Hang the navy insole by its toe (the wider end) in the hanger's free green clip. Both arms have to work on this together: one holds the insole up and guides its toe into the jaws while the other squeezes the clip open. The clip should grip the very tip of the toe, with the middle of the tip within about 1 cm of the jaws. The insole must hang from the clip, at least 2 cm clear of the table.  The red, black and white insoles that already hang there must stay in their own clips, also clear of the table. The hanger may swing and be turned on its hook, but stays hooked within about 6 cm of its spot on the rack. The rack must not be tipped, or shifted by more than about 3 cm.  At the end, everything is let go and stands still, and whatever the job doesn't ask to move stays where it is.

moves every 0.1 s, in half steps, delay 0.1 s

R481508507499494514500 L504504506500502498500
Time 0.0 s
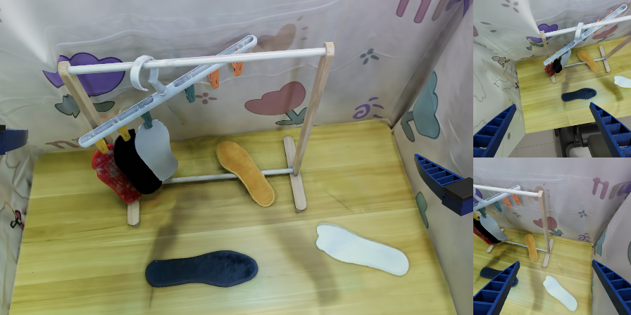C561 R569605312471558576594501535102e621594211 L436580302504584553600500492102e405538209

R461518513498486528500 L509510511500504496500
R457522515496484534500 L511514513498506494500
R459522515496486536500 L513514513498506494500
R457520519497486538500 L513514517501504492500
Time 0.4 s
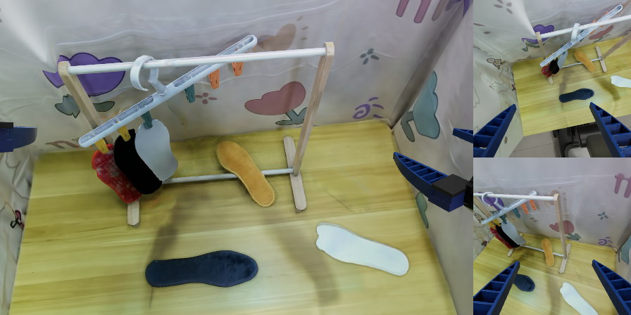C561 R561608314453552572588519544102e621598211 L438582304508584553599497489102e404539211

R452518523499488542500 L515516515501506492500
R450516529501490544500 L515520515499506492500
R448516530501490546500 L515520517499506492500
R443520538501492550500 L517522517499508492495
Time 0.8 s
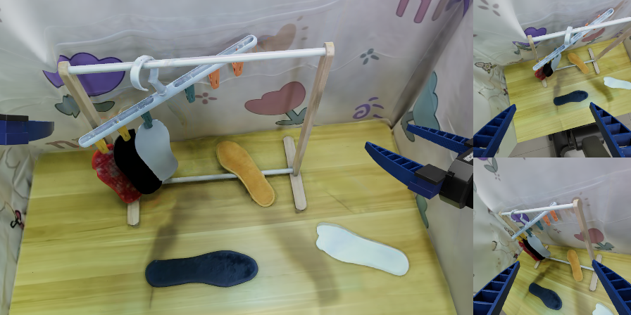C561 R551611319433534567574543552102e620606214 L441585307515583553599492485102e402540213

R439524546502494552500 L519522515499508490495
R428540551500500552500 L519522517501506490495
R422550557496504554500 L517522517501506490500
R416568550493508542500 L517524515499506492500
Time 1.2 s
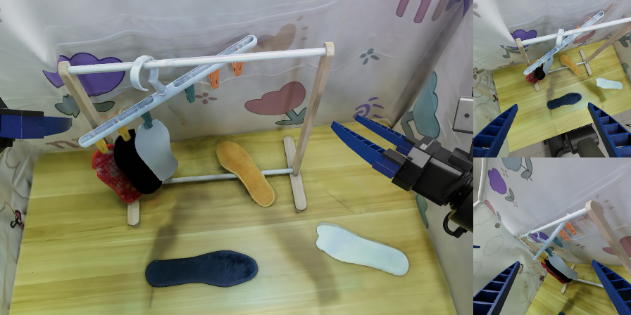C561 R538617329425506566553566553102e614623221 L444589311523582553597485481097e400541217

R414578548492512534500 L519524517499506490500
R414588530489510519500 L519524517501506490500
R416594520485512509500 L519524515501506490500
R421590505488508499500 L519524513501506490495
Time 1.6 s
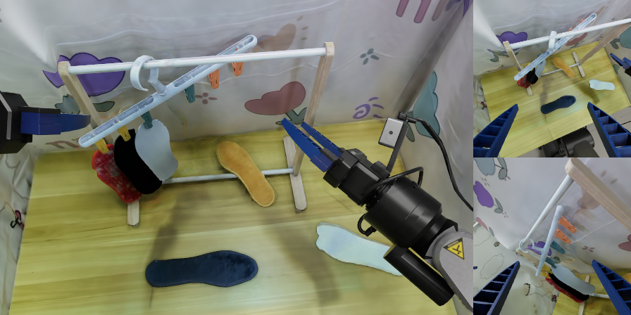C561 R522634339433496574543579544102e605637229 L448594315531580552595479477096e398543220

R450564493492502493500e530446564 L512516507498504494495
R452572493491504489500e511454573 L511516509498504494500
R445594488489510479500 L515518515503504490500
R434614473488506469500 L517524515501504490500
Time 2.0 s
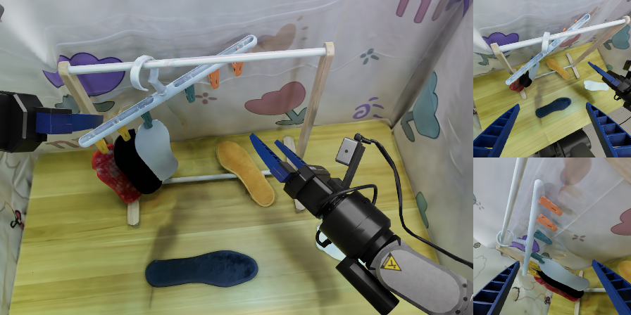C561 R512650339438504579550579535102e608630243 L451597318537578551593473473092e397545223

R444608464489504461500 L517526513501504490500
R457606461491504455500 L519524515501504488500
R473592460493498449500 L517526513501504490494
R485582463494496447500 L517526513503504490494
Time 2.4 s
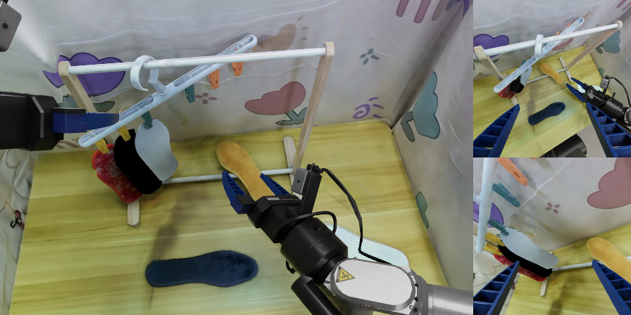C561 R504674333448529580574561526102e601629256 L454602321544574551590467470091e395547227

R496564472496492448500 L517526513503504488495
R500558472495486450500 L517526513503502488500
R503550480495482450500e473488536 L517526513503502490500
R501552480493480449500e467490538 L517526511503502490500
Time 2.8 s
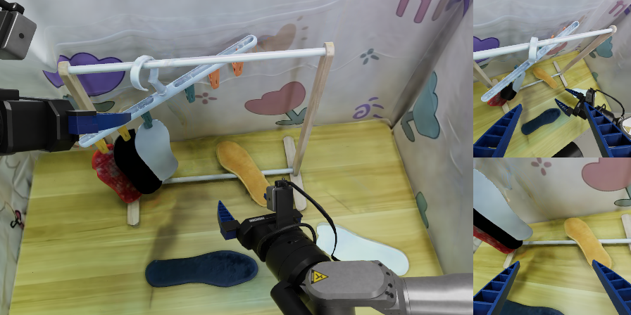C561 R505689327459551575591529530102e595627266 L458606324551568552586461467085e393550230

R495548482493476453500 L515526513503502488495
R491550481491472455500 L513526513503502488495
R487548481489468459500 L513528513503500490495
R484548477487464459500 L513528513505500490500
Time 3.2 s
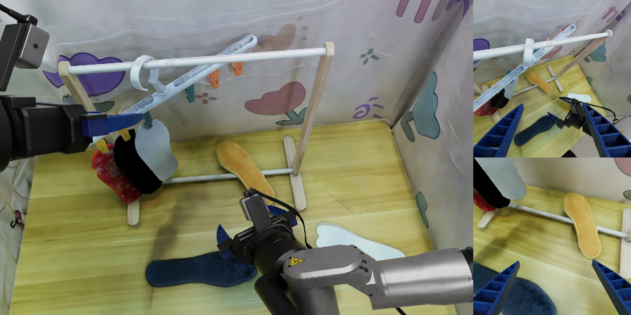C561 R504701321467570564588500547102e588624274 L461611328557563554582455465081e391553233

R480546475485462463500 L513528511505500490500
R476544472484460467500 L511528511505498490500
R478540472484460469500 L511528513505498490494
R478540468484458469500 L509528513505498490494
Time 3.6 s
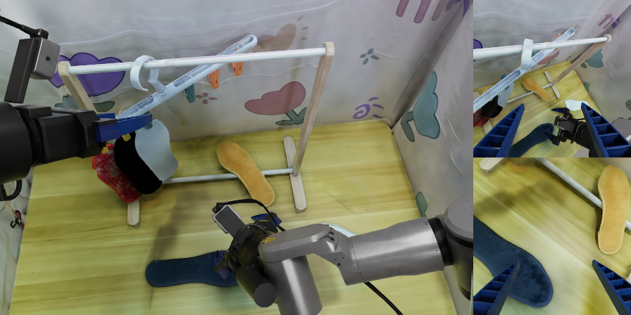C561 R501712314473585544569486571102e577618283 L463616331560556557580452464078e390556237

R478534468484458471500 L507528511507496492494
R480532467482458473500 L507528511507496492500
R484524473482462477500 L509528511506498494495
R487520479483464479500e449502507 L507526513507496492500
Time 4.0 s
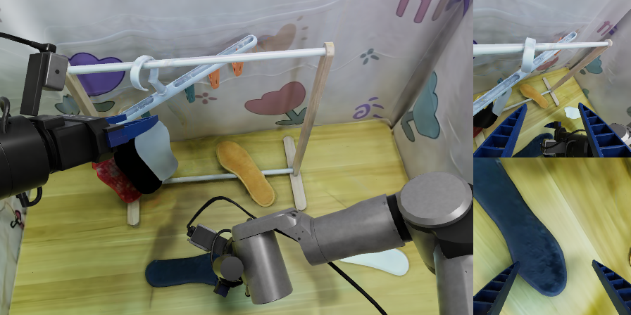C561 R497720305481595523540486591102e563613289 L465622334562549561578450462071e388560240

R489512485487468481500e458510501 L507526511508496495495
R489510483485474483500 L505526508506496494500
R493506487487474485500 L506524506506498496500
R494500498491476485500 L506520506506498496500
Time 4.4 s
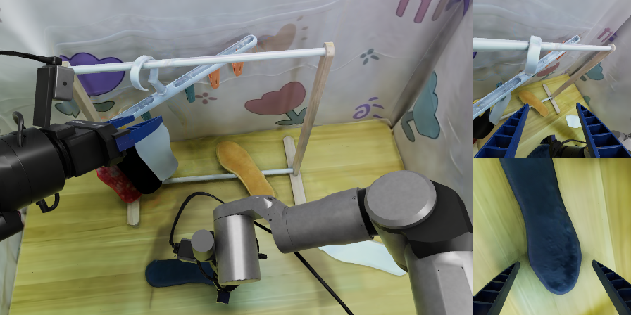C561 R496723301491599508516494599102e554614290 L466626336562543566577449462066e387565243

R496500498491478485500 L506516504504498498500
R494498500491480487500e468512494 L506514502504498498500
R496498504494490494500e484512495 L504508502
R496500498 L502506498
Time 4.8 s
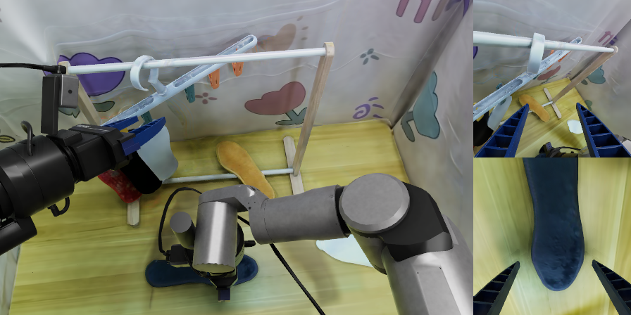C561 R495722300500600501500499600102e547614289 L466629338561540569577449461066e386568245

hold
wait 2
R500504500
R500508502
R500510504
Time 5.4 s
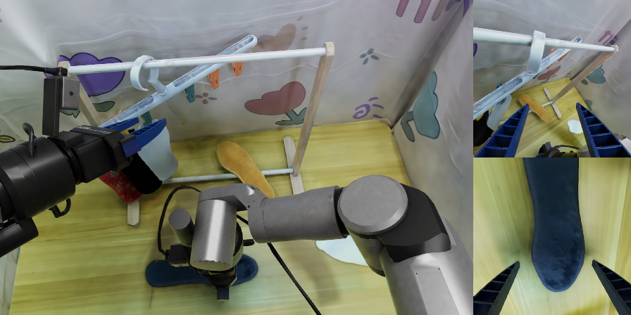C561 R495723300500600500500500600102e546615289 L467629337561539569577449461066e386569246

R500508502
R500510500
R500512500
R502512500
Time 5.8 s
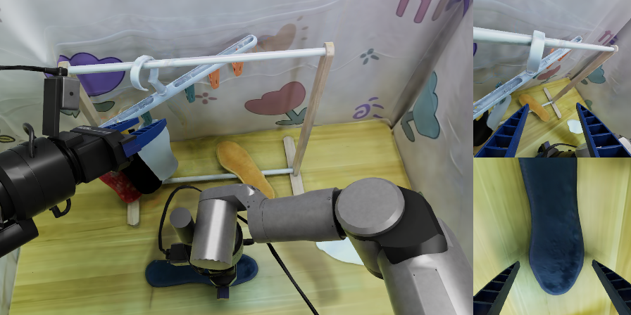C561 R495725301500600500500500600102e546616288 L467629337561539569577449461066e386569246

R502508502
R500508502
R500510500
R500508498
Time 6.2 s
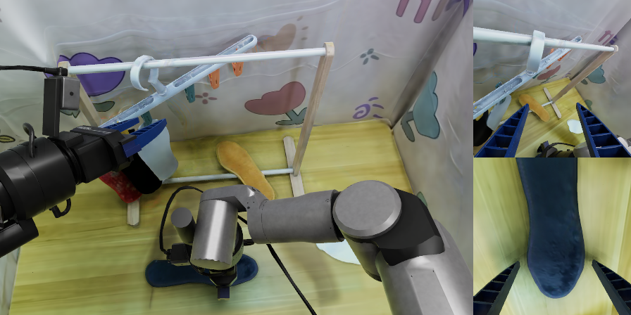C561 R495726301500600500500500600102e545617288 L467629337561539569577449461066e386569246

R500508500
R500508502
R500508500
R500506500
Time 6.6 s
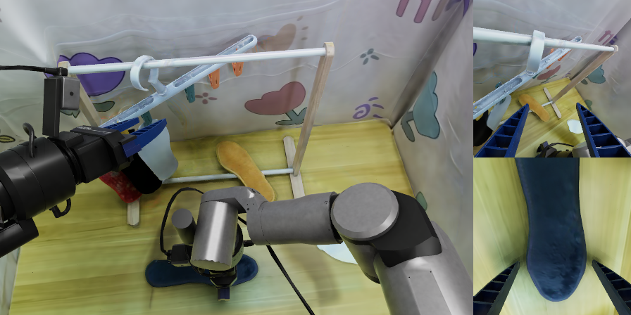C561 R495727301500600500500500600102e545618288 L467629337561539569577449461066e386569246

R500506500
R500506500
R500508500e504512494
R500508500e504514494
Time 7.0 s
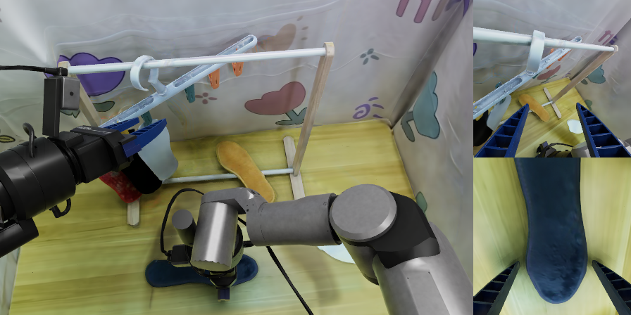C561 R495728301500600500500500600102e545619287 L467629337561539569577449461066e386569246

R500500500
hold
hold
hold
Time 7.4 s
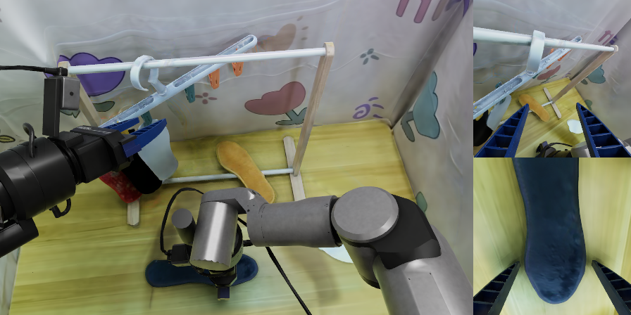C561 R495728302500600500500500600102e545620287 L467629337561539569577449461066e386569246

R500500500500500500463
R500500500500500500463
R500500500500500500476
R500500500500500500483
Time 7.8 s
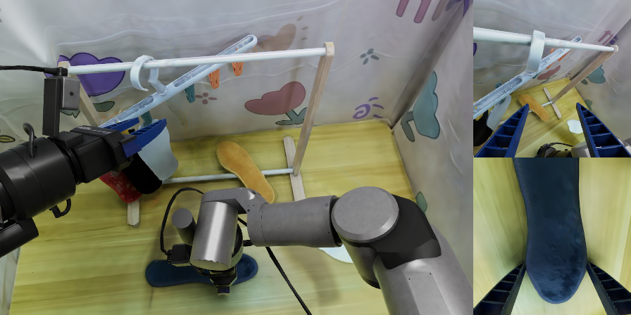C561 R495728302500600500500500600082e546619287 L467629337561539569577449461066e386569246

R500500500500500500483
R500500500500500500483
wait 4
R513466511510488495490 L502504502504498500500
R527430522521476489490 L506508504506496498500
R527416538529466486490 L508516503506496498500
R527420544531462484490 L506516504508494499500
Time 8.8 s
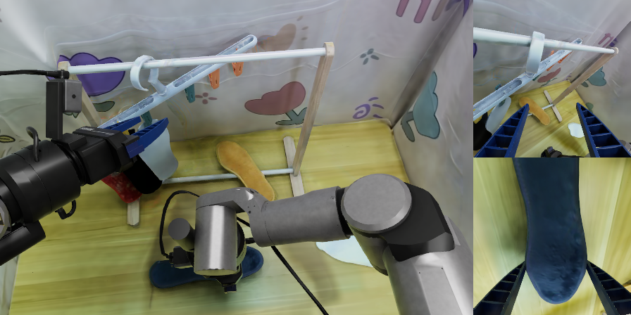C561 R499720304505599510488491599082e547613289 L467630338560536571577449461066e387570247

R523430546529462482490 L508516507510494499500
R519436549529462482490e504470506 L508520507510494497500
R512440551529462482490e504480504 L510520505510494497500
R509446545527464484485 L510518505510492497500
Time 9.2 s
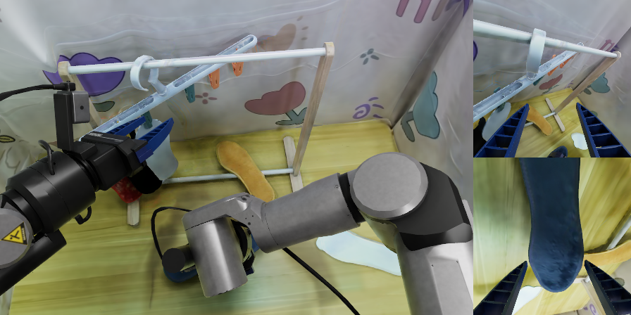C561 R504706314512593534459474587074e548604292 L469633340557529577578451461066e389572252

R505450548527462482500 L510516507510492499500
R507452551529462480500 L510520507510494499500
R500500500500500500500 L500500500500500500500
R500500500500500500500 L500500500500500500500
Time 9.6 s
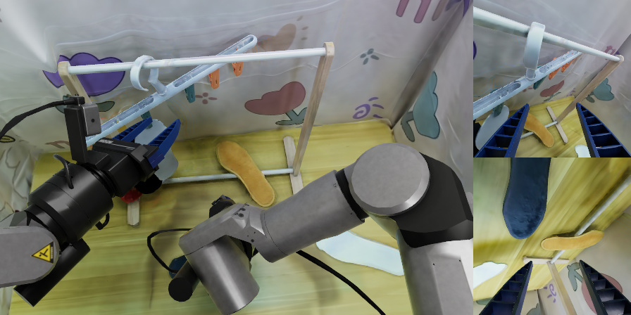C561 R505697322512585551438466571066e547599292 L471635341554523581579452461066e391576258

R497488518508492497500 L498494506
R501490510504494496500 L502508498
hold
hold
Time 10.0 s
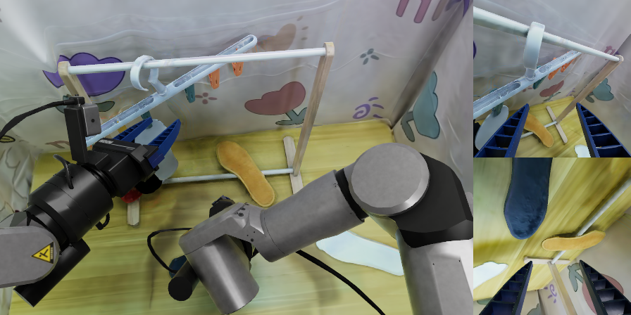C561 R505697323512585552437466570066e547599292 L471635341554522581579452461066e391576258

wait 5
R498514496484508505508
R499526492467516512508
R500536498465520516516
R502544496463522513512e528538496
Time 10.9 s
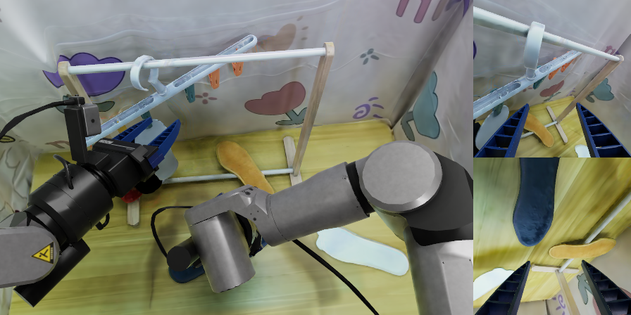C561 R504700322510592538442475577075e550600292 L471635341554522581579452461066e391576258

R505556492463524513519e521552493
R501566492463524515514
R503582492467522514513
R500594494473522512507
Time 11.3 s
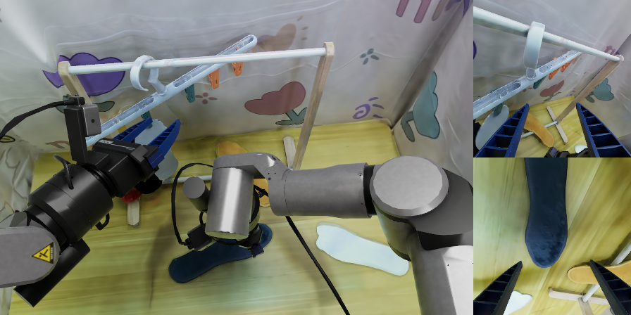C561 R505712320504599511455492589097e553608291 L471635341554522581579452461066e391576258

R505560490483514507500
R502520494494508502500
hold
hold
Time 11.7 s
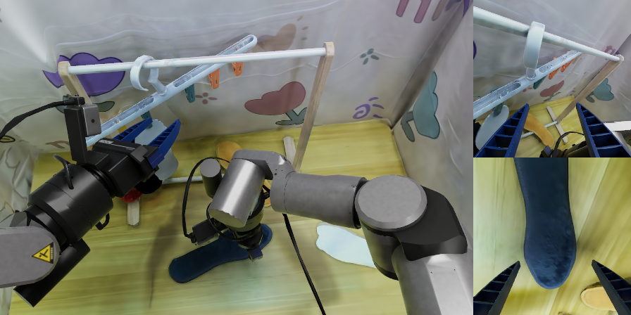C561 R505722319500600501463499593101e551616289 L471635341554522581579452461066e391576258

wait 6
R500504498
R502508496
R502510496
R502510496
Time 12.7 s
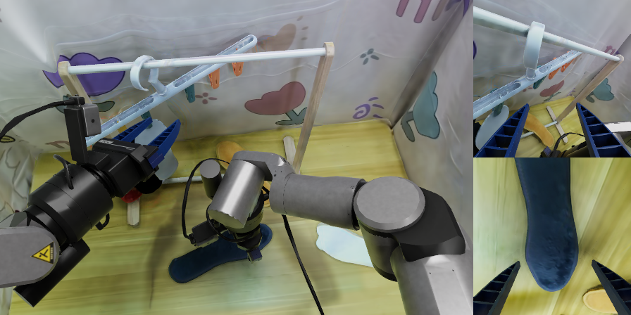C561 R505723319500600500463500593101e550617289 L471635341554522581579452461066e391576258

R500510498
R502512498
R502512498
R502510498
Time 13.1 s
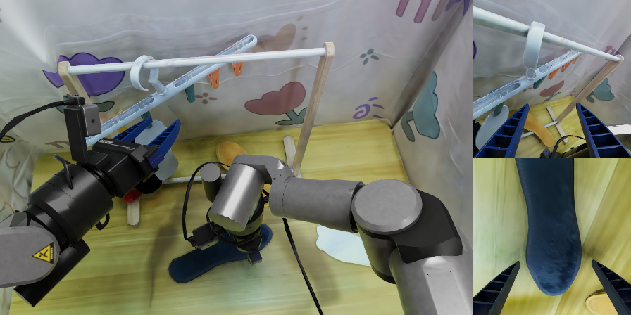C561 R505725318500600500463500593101e550618288 L471635341554522581579452461066e391576258

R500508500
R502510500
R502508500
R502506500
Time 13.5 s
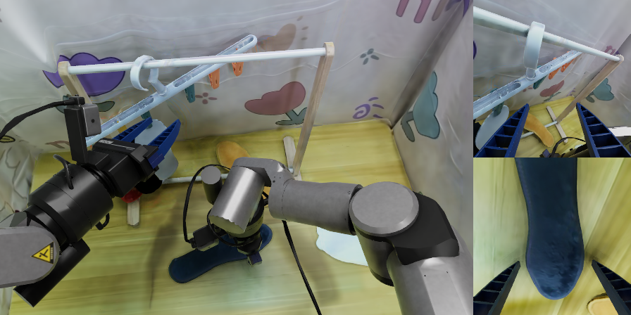C561 R505726317500600500463500593101e550619288 L471635341554522581579452461065e391576258

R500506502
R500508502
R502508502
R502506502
